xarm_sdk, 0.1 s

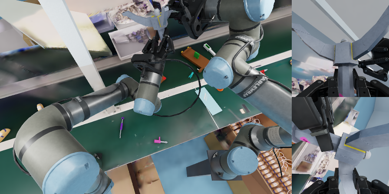R 485 -44 618, 60 64 -47, 9 53 84, 31. L 431 -21 569, 91 -25 33, -38 -81 45, 32. Camera -80 39 1008, 46 1 -89, -1 -100 -2
right.set_servo_cartesian([484.9, -44.5, 617.5, 119.2, 15.5, 145.4])
right.set_gripper_position(298)
left.set_servo_cartesian([431.0, -21.1, 569.1, 53.8, -56.4, 106.1])
left.set_gripper_position(307)

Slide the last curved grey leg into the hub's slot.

right.set_servo_cartesian([484.9, -44.5, 617.5, 119.3, 15.5, 145.4])
right.set_gripper_position(44)
left.set_gripper_position(1)
